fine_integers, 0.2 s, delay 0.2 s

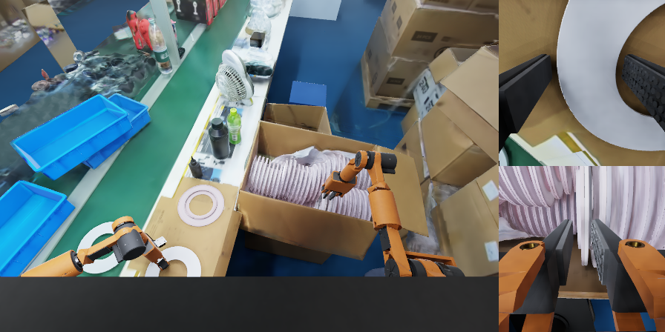R 536 -328 58, 17 0 -99, -23 -97 -4, 17. L 296 322 14, 0 0 -100, -69 -72 0, 60. Base. Camera 59 0 924, 59 0 -81, 0 -100 0
53601,-32842,5830,-30922,3679,-2652,1669,29586,32196,1419,29119,-11699,0,6019,0,0,0

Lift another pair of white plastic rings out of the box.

53663,-32834,5429,-30921,3678,-2669,1950,29586,32197,1419,29106,-11721,-7,6192,-1,0,-2
